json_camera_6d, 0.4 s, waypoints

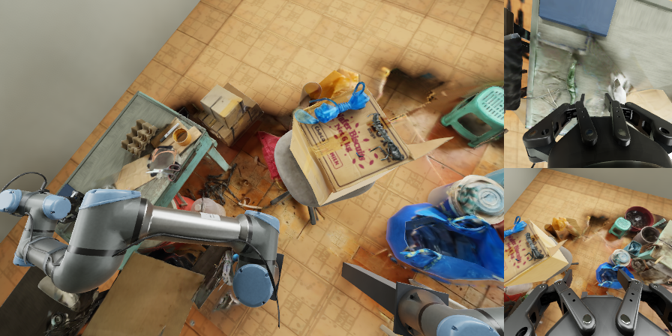R 673 38 456, 22 -22 95, 97 19 -18, 87. L -743 181 1032, 11 25 96, 29 -93 21, 44. Camera 1047, -11 -25 -96
{"right": {"position": [0.673, 0.038, 0.456], "rotation": [0.144, -0.955, -0.259, 0.965, 0.193, -0.176], "gripper": 0.087}, "left": {"position": [-0.743, 0.181, 1.032], "rotation": [-0.950, -0.262, 0.173, 0.294, -0.933, 0.205], "gripper": 0.044}}

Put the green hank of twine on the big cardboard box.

{"right": {"position": [0.673, 0.038, 0.456], "rotation": [0.144, -0.955, -0.259, 0.965, 0.193, -0.176], "gripper": 0.087}, "left": {"position": [-0.762, 0.250, 1.037], "rotation": [-0.960, -0.227, 0.164, 0.259, -0.942, 0.212], "gripper": 0.044}}
